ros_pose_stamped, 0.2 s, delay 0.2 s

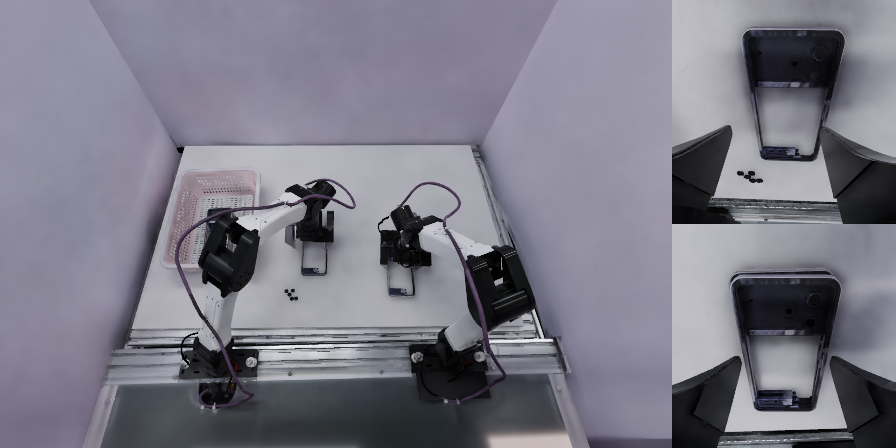R 266 -210 28, 26 -2 -97, -7 -100 0, 91. L 337 67 40, 21 2 -98, -2 -100 -3, 91. Camera -158 5 961, 52 -2 -85, -3 -100 1
right_pose: {position: {x: 0.2660, y: -0.2103, z: 0.0282}, orientation: {x: 0.991, y: -0.036, z: 0.130, w: 0.005}}
right_gripper: {position: 0.0913}
left_pose: {position: {x: 0.3368, y: 0.0674, z: 0.0398}, orientation: {x: -0.994, y: 0.011, z: -0.104, w: 0.012}}
left_gripper: {position: 0.0912}

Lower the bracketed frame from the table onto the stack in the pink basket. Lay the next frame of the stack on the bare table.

right_pose: {position: {x: 0.2670, y: -0.2100, z: 0.0286}, orientation: {x: 0.991, y: -0.040, z: 0.131, w: 0.005}}
right_gripper: {position: 0.0916}
left_pose: {position: {x: 0.3433, y: 0.0562, z: 0.0386}, orientation: {x: -0.992, y: 0.004, z: -0.126, w: 0.000}}
